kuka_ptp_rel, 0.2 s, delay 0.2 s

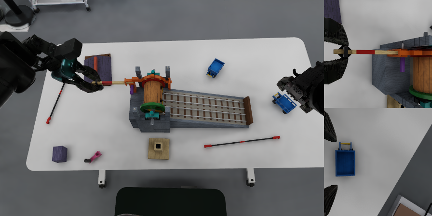R joints -81 -65 99 -88 -151 2 -65, 507 -452 92, 20 -28 -94, -81 -59 0, 79. L joints -74 52 -79 -70 23 8 -72, 537 262 148, 1 -51 -86, -100 0 -1, 24. Camera 146 -4 860, 39 4 -92, 2 -100 -4

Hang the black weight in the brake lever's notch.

R: GRIP(80.3)
L: PTP_REL {A1 0.27, A2 -0.30, A3 -0.20, A4 0.55, A5 -0.05, A6 -0.47, A7 0.34}
L: GRIP(0.1)
